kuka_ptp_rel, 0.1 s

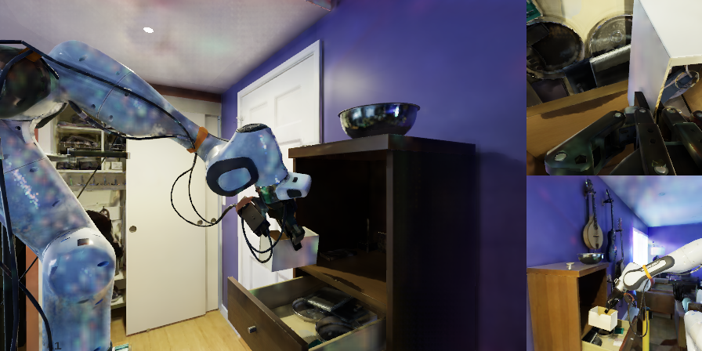R joints 13 -29 -23 -151 12 150 -12, 492 -49 325, 49 22 -84, 4 96 27, 7. Camera 97 -627 513, 45 89 0, 89 -45 1

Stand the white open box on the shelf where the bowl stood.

PTP_REL {A1 0.54, A2 2.44, A3 -0.17, A4 1.84, A5 0.61, A6 0.74, A7 0.01}
GRIP(7.6)
